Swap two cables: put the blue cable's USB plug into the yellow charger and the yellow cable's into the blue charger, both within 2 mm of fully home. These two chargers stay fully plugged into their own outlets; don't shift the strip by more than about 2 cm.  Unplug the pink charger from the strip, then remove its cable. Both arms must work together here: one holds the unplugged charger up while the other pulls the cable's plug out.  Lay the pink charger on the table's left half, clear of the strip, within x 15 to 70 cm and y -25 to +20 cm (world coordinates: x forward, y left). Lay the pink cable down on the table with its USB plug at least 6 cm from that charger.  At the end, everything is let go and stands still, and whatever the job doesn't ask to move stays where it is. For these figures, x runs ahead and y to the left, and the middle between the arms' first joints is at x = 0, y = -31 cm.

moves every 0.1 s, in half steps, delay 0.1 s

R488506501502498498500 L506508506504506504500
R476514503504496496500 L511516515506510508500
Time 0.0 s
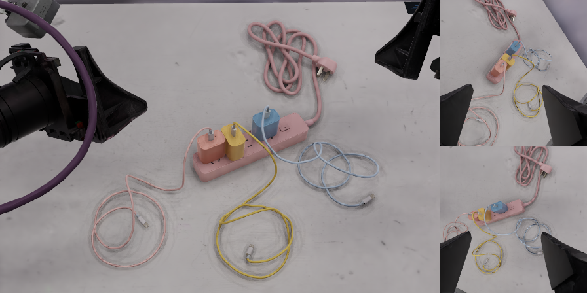C555 R560618368460548578590537523087 L472627358564528572574454452086

R453526509508494492489 L521528525511518517487
R431528514517490489489 L530532534517526521487
R433516520521492489492 L532516534521528521491
R434512526525494489490 L538500534527532520491
R436508532529496490490 L540482536533534518491
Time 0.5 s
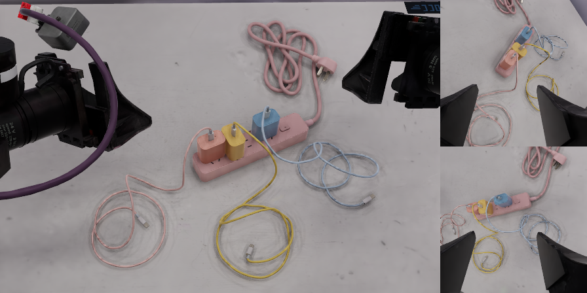C555 R550628367457551575590533529075 L474640361565538566575461448072

R428514534529494490493 L542480538535534518493
R448508531524496493500 L534476530529528512500
R448508533525498491490 L536482530527528512491
R446508533527498491490 L536482532529530514491
R430514534529494490493 L542488538531534516494
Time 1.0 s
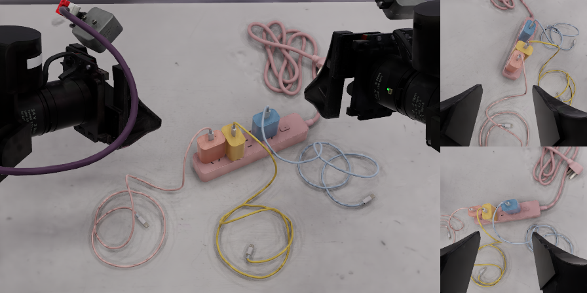C555 R538634369456547577590525536060 L478644366570540559571473435059

R440510527525494491500 L536484530525528511500
R444508531525496491490 L534488528523528511492
R444504533527496491490 L536488528525530513492
R430510532529494490493 L540494532525532515494
R441510525525492491500 L535496522519528513500
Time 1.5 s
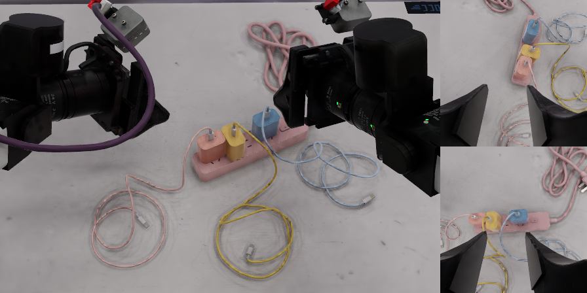C555 R526641372455544577589515543047 L482648373573542554564487424049

R451508523522494493492 L529496514515524511495
R458496526522498495492 L524488509514520507495
R456492526524498497494 L525480511514518505500
R455496519520496497500 L526482509512516503500
R463492518518496497500 L524484507508516500500
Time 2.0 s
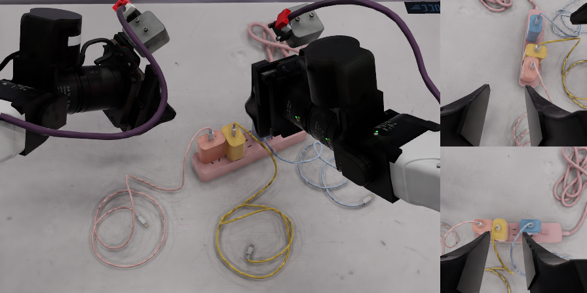C555 R516647374453542578587507548039 L484651376574545550557496418044

R473488518518498499500 L522482505508514500500
R475486517516498499500 L520480503506512498500
R475484515516498501500 L520476503506510498500
R475486513514498501500 L518474501506510496500
R475488513514498501500 L520474501506510496500
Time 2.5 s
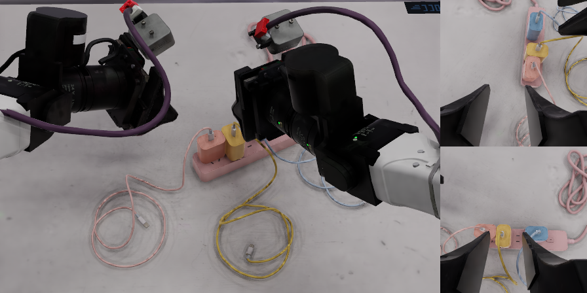C555 R512649375453540578586503550039 L485652376574546548555498417044

R475488513514498501500 L518476501506510496500
R481484513512498501500 L516478501506508496500
R485482511510500501500 L512486501502506498500
R489478511510500503500 L506496498
R489476511510500503500
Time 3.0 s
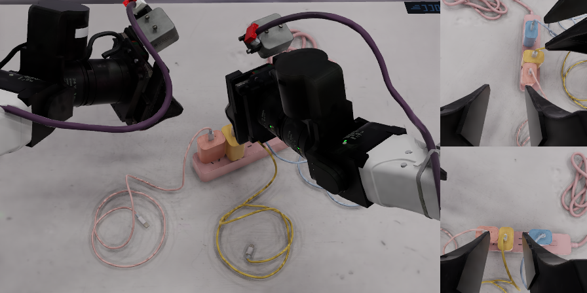C555 R510651375453540579586501551039 L487649377577544547552499415044

R489476511510500503500
R489476511510500503500 L498504500
R489478509510500503500
R491478510508500504500
R494480508506500504500
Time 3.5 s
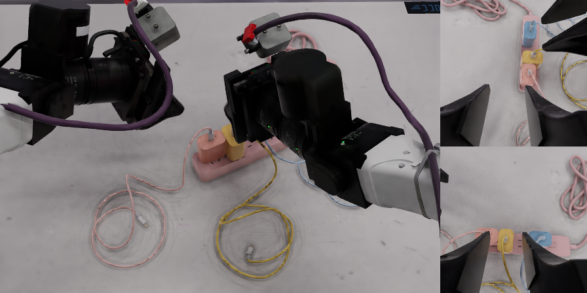C555 R510650375453538579586500551039 L487649376577544546551499414044

R496484506
R498490504
R500494502
hold
hold
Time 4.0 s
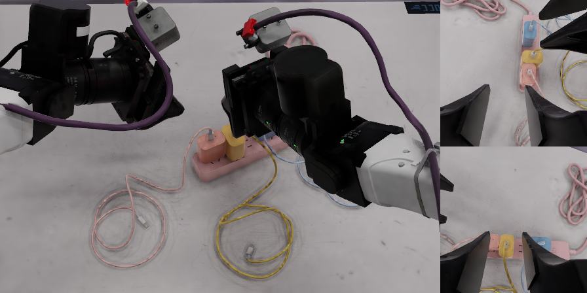C555 R509648376452535580586500551039 L487649376577544546551499414044

hold
R500514500 L498514500502498496500
R496526498 L500530500504500494500
R494544498 L500558500507500488500
R492560496 L502584500509500482500
R496562492 L502576502509500482500
R501572488496500498491 L506570502513498479500
R505574488498500498491 L508554506519498475500
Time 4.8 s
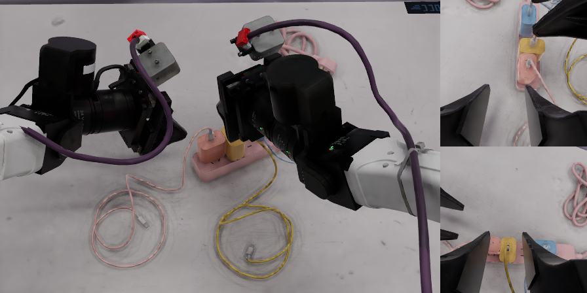C555 R507653377452535580586500551038 L488663375580541545550498414044

R505560488498500498494 L506530506519498477500
R505556488 L510520493515498481500
R505548490 L515502481513498485500
R507546490500500500494 L526494469513498489500
R509554488498500498494 L534498464506498492500
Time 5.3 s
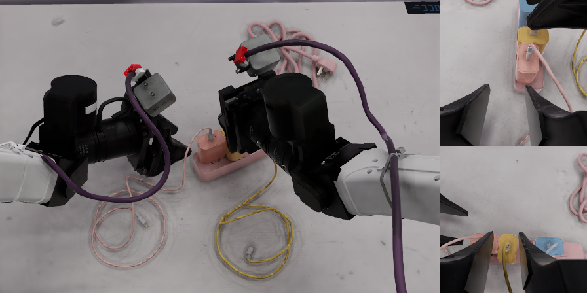C555 R507660378452534581586500551030 L490672373582531547550499414044

R511548487 L543496482504496494500
R509534486 L540496504504494494500
R509524488 L523496517504490496500
R509522488 L519500525502490496500
R511526487 L518494529504490496500
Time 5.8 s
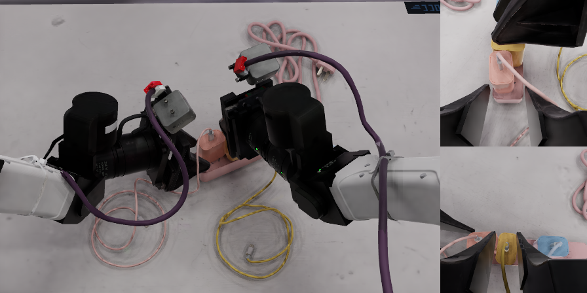C555 R506663378452533581586500551025 L497675369584530545548499412044

R511528485494500496500 L520488529504492494500
R511526487494500496500 L519488525504492494500
R507516490 L517492523504492496500
R502508496 L515492521504492496500
R502504498 L515494521506492496500
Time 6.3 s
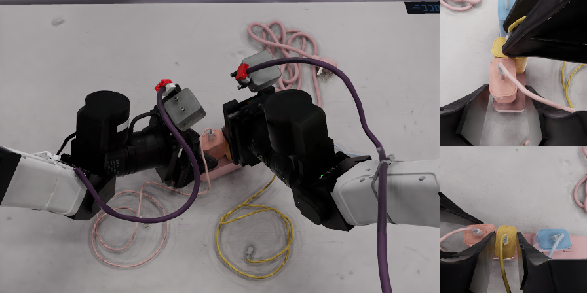C555 R508666376452535580586500551025 L500676372584530546549498413044

L513494519504492494500
L509492519504492494500
L507486516504494494500
L505482516506494494500
L503480514506494494500
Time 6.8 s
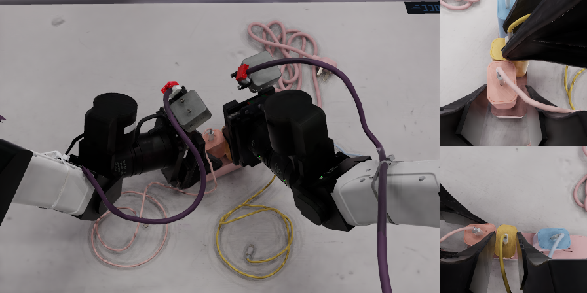C555 R508666376452535580586500551025 L502678373583530546549498413044

L503482514506494496500
L503482512506494496500
L503484512504494496500
L501486510504496496500
L500490508
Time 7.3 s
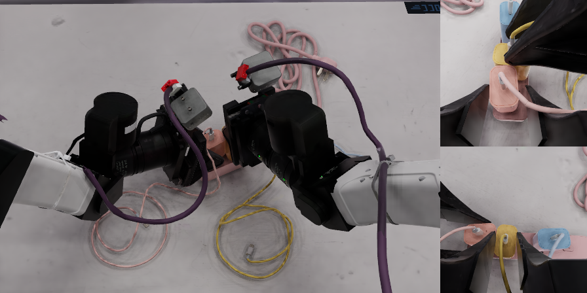C555 R508666376452535580586500551025 L502677374583529548550499414044

L500494504
hold
hold
hold
hold
R500498500500500500475 L498500500500500500460
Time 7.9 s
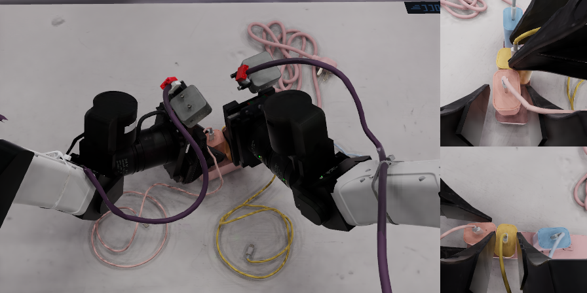C555 R508667376452536580586500551025 L502676374583527549551500414044

R500498500500500502475 L498500500500500500460
R500498500500500502485 L498500500500500500469
R500498502502500500495 L498500500500500500473
R500498502502500500495 L498500500500500500473
R500498502502500500495 L498500500500500500473
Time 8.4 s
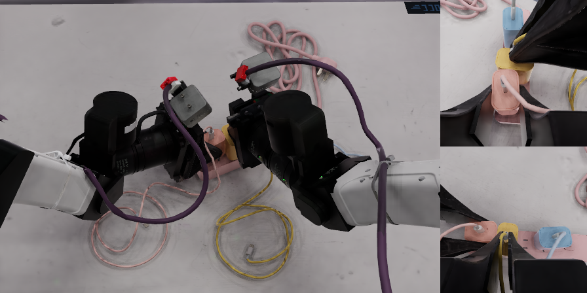C555 R508667376452536580586500552005 L502676374583527549551500414027

R504514496496500498495
R509532490492500494495
R511548485487500489495 L500496500
R515564479483500485495 L500490498
R519578475477500483495 L500476498506500498490
R524592471473500478495 L498462500508500496490
R524592471473500478495 L498442500514502493490
R524590469473500478495 L498424498519502491490
R524590469473500478495 L500402498521502489490
R524590471473500478495 L502386496521504489490
R526590471473500478495 L502384496523504489490
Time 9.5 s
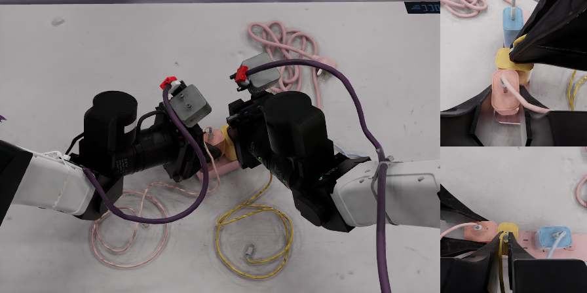C555 R507667376451536580585500552005 L502676374582528550552499415027

R526592471473500478495 L506372498525506487490
R530594472471502476495 L510366499527508485490
R532596472471502474495 L514360499529510484490
R536598472471504474495 L516356501531510484490
R538600474472504472495 L518354503533510482490
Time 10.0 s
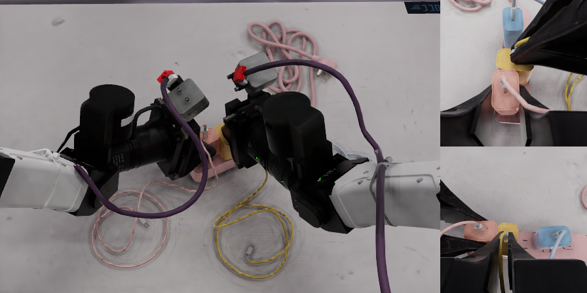C555 R505665375449534579584502554005 L500674373580533551555497416027

R540602474472504470496 L520356505533512482490
R544604474472506470496 L522358507535512480490
R544606474470506468496 L524354507535512480490
R546606475470506468496 L524354509535512480490
R546606475470506468496 L524354509535512480490
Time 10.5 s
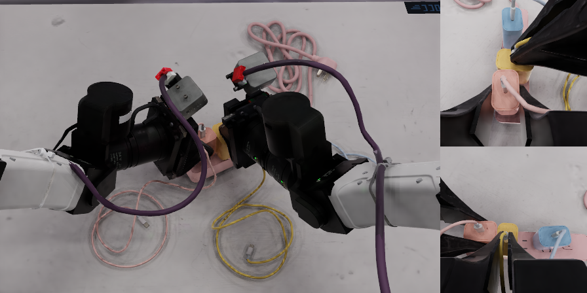C555 R504665375447533579584503555005 L499673373579534551555497417027

R545606477472506468496 L526356509537514480490
R547604477472506468496 L526356509537514478490
R547606477472506468496 L526356509537514478490
R547606477470508468496 L526356509537514478490
R547608477470508468496 L526358509537514478490
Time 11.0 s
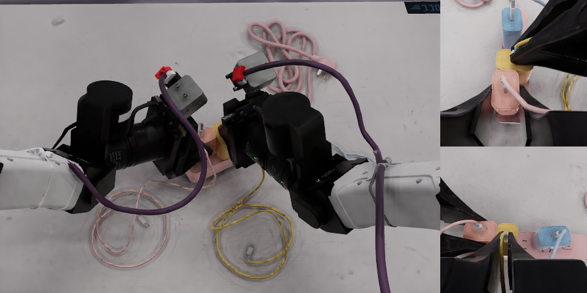C555 R504666375448534578584503555005 L499671373579533551555497417027

R541592480476506473496 L520382507531510484490
R535586476475504475496 L504470498508502496490
R535586476475504475496 L492566494479496511490
R538588474473504474496 L488610495467494516490
R537588476473504474496 L488614497467492516490
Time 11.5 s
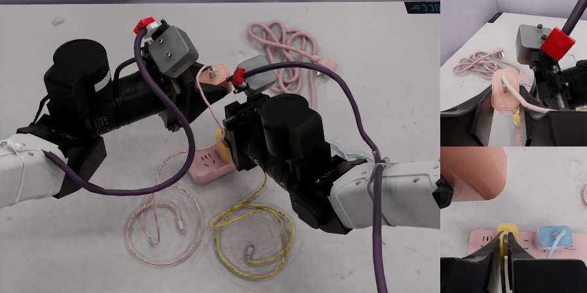C555 R505667375449535579584502553005 L504638375587504549548515414027

R538588474473504474496 L488614499467492516490
R535586476473504474496 L486614499467490516490
R535586476473504474496 L486614499467490516490
R535586476475504475496 L486614501467490518490
R535584476475504475496 L486612501467490516490
R535584476475504475496 L486604497469490516490
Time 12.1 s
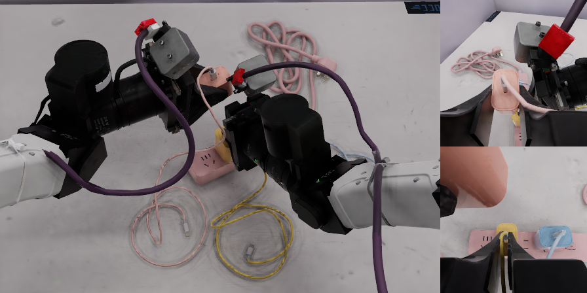C555 R505667375449535579584502553005 L504641375587507549548513413027

R535586476475504475496 L488578495475492513490
R535586476475504475496 L490544493486496507490
R535586476475504475496 L496512496494498504490
R535588476473504474496
R538588474473504474496 L502498498
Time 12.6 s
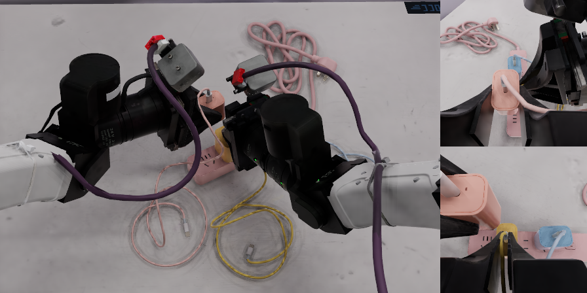C555 R505667375449535579584502553005 L502653375584519551551505414027

R536588474473504474496 L502494498
R535586476473504474496 L504492498
R535586476473504474496 L502492498
R535586476475504475496 L502492498
R535584476475504475496 L504492498
R535584476475504475496 L504492498
R535586476475504475496 L502492498
R535586476475504475496 L502492498
R535586476473504474496 L500492500
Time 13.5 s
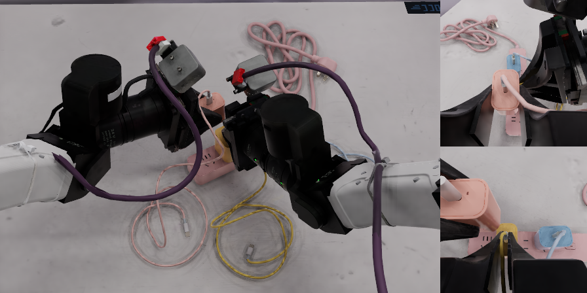C555 R505667375449535579584502553005 L502653375584520551551505414027

R535586476473504474496 L500492500
R535586476473504474496 L500492500
R535584476475504475496 L500492500
R521558483483502485496 L494492492502508498490
R507532490492500494496 L487492483500514500490
R507532490490500493496 L485492483500512500490
R504512494494500496524 L473490474498520502490
R502490498498500498524 L460494466496526506490
R502474498498500498522 L450502455492534508490
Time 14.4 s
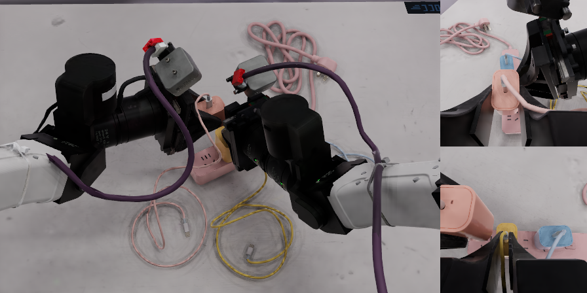C555 R506667375449535579585502553016 L501652371587519545545505411027

R500458500 L447508445489540509490
R498420504502500502505 L453512439487542509490
R491378510508500506500 L457514437485542509490
R487360515511500511500 L469508448488536507490
R483360517511490511500 L472498458490532503490
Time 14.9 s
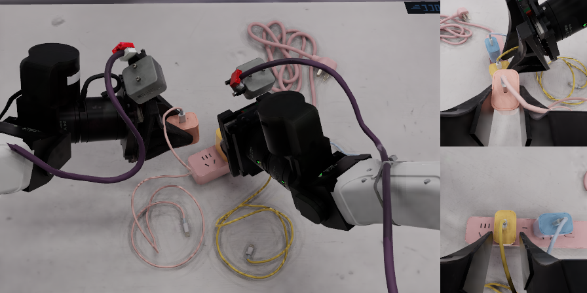C555 R507667373452544576585500553032 L492653364593525527527502404027

R483382509506482504500 L476488465494530502490
R486406503498468498500 L480486473496522500490
R482416499492458494500 L487486481496516500490
R478416493492450494500 L493488486496510500490
R473416486490444493500 L494486492496506498490
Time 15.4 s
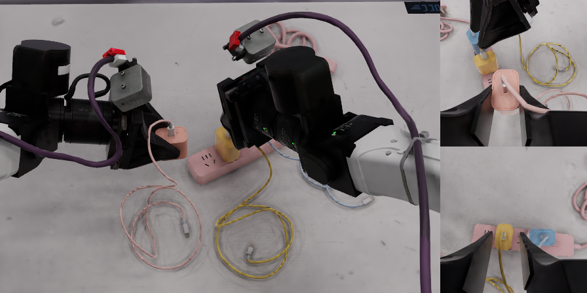C555 R507656375447548570579499561032 L489654359595527515515500401027

R469428474490440493500 L496482496498506498490
R468440466486440491500 L496482498498504496490
R466458460490438495500 L496482500
R468468458494436500500 L496488500
R469470454498436508494 L498494500
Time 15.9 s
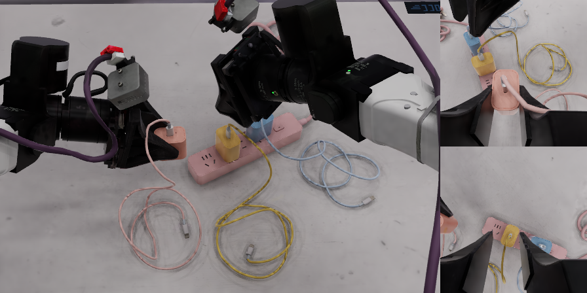C555 R504647373433556548558499582032 L489652358596527512513499401027

R465460454501436512494
R458450456505434516492
R456444455507436518500
R464446464505450518500
R470452466505456516500
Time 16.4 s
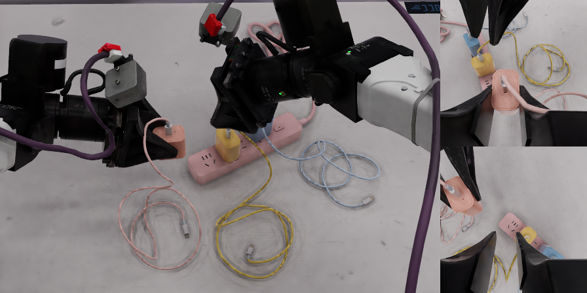C555 R500647367421556522529502596024 L489652358596526512512499401027

R474452468503460516500
R474452472505462516500
R475452475505464516500
R477454475503466516494
R477454475503466516494
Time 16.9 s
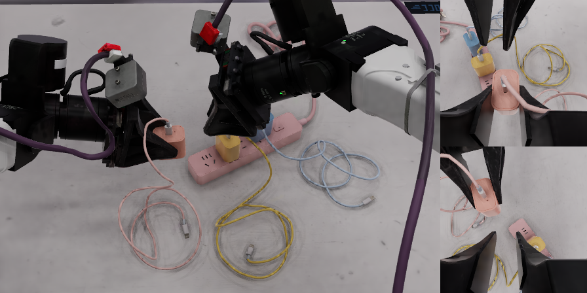C555 R498646363416554507510502599023 L489652358596526512512499401027

R477454477503468516500
R483456481501476514500
R485456483501482514500
R489458487501488512500
R488456491501490512500
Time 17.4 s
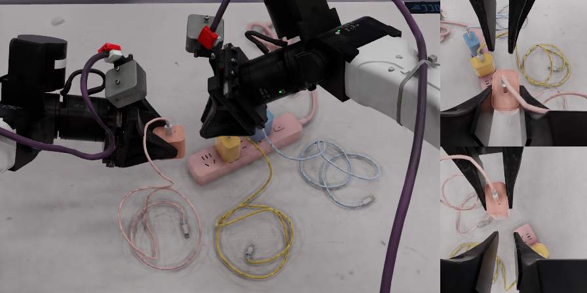C555 R496646360415553498499502600018 L489652358596526512512499401027

R488456493501490512500
R486456493501492514500
R488462495501492512500
R492476494500494508500
R496482498502498506500
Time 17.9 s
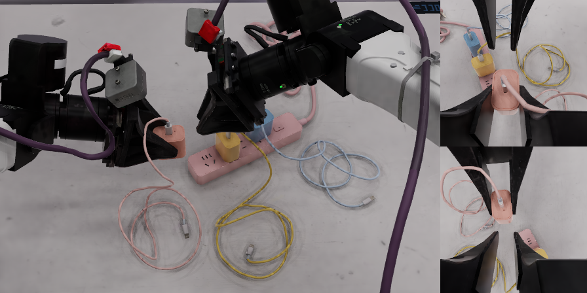C555 R495642360413550495495502600018 L489652358596526512512499401027

R498490500
hold
hold
hold
R488502497
R474506493
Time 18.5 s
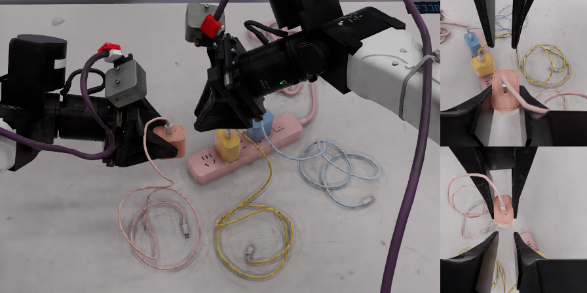C555 R494641360412548494494502600018 L489651358596526512513499401027

R474506493
R471512490
R469516488
R469520490498502494500
R472522494498504494500
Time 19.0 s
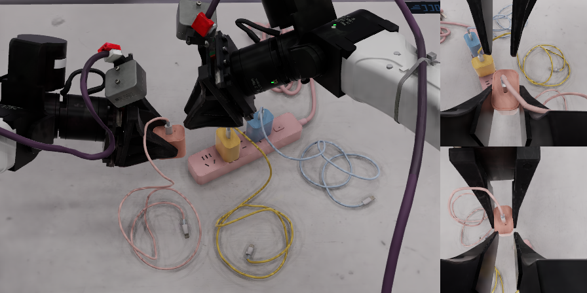C555 R490639359411545494494500600018 L489651358596526512513499401027

R476526497496504494500
R476526501498504494500
R474528501496504494500
R474528503498504492500
R478526503498504492500
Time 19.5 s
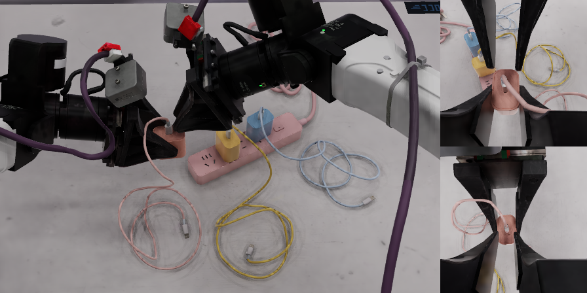C555 R487639358411545494493501600018 L489651358596526512513499401027

R484522505498504494500
R488514507500504496500
R490512507
R490512507
R490514505500504496500
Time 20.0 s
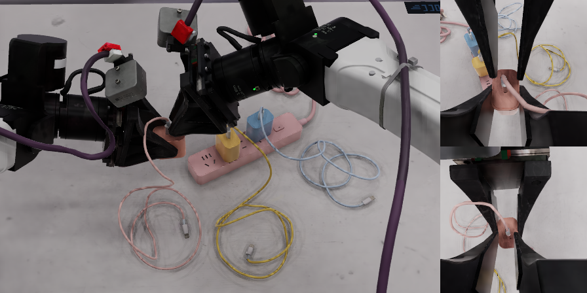C555 R486641357412546494494502600018 L489652358596526512513499401027

R492512506
R492510504
R496502502
R498496502
R500494502
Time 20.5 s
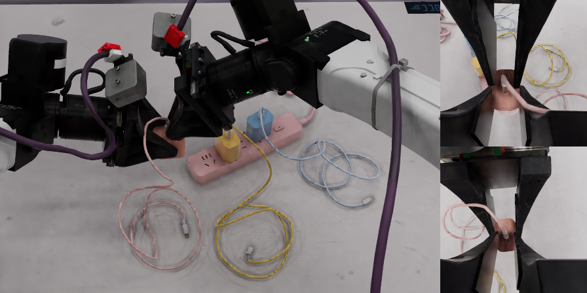C555 R485643358412548495495502600018 L489652358596526512513499401027

R500494500
R500494500
hold
hold
hold
hold
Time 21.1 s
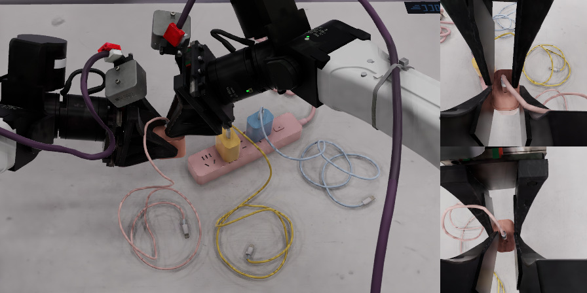C555 R485642358412548495496502600018 L489652358596526512513499401027

hold
R500500498500498500482
R500498498500498500482
R500498498500498500490
R502498500502500500495
R500500500502500500495
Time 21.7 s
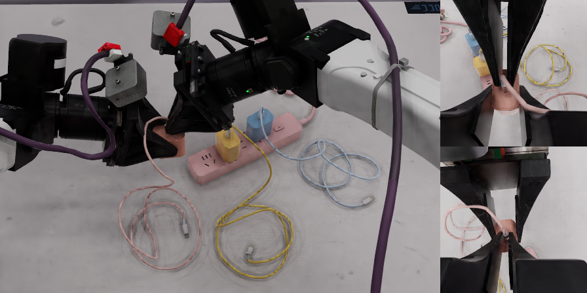C555 R485642358412548495495502600006 L489652359596526513513499401027

R500500500502500500495
R500494502502498502495 L498508498498502502490
R498488502504498504495 L498514496496500502490
R494474504508498506495 L496526496490498505490
R490462505511496511495 L492538494486496507490
R488450507515494515495 L490550491481494509490
R484438507517494519495 L487564489475492513490
R479426509521492523495 L485576487471490514490
R477414511523492525495 L483588485465488518490
R471422516523496523495 L469586482467490518490
R465428524521502521495 L453584479467490516490
R458436532519508519495 L431582482464486526490
R460468528507514510495 L417562487472486530490
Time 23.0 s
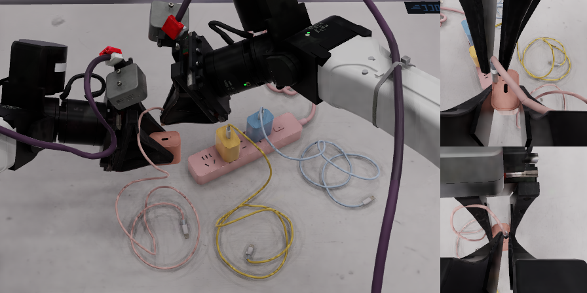C555 R482637360410544498495496600006 L486657358594531513517492402027

R466504526498520500495 L414544491476486539490
R468522532492526496495 L416530497477486545490
R470534538490528493495 L414526499477486549490
R472540540488530491495 L410532495475486553490
R474538541490532491495 L406538491471486552490
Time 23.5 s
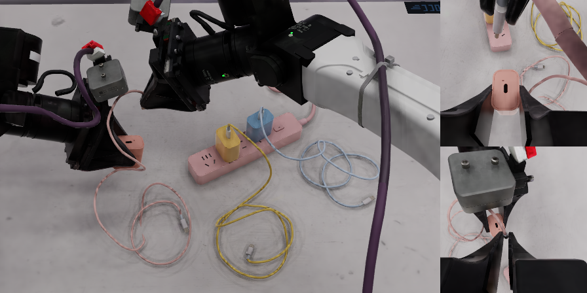C555 R476637364410543506504495600006 L471660360583552519530486406027

R474534539490532491495 L404540489469486554490
R474536537490532491495 L404538489469484554490
R476536537492532492495 L403534486471484554490
R478546535493528488495 L403532486471484554490
R482554533491526483495 L401530488471484554490
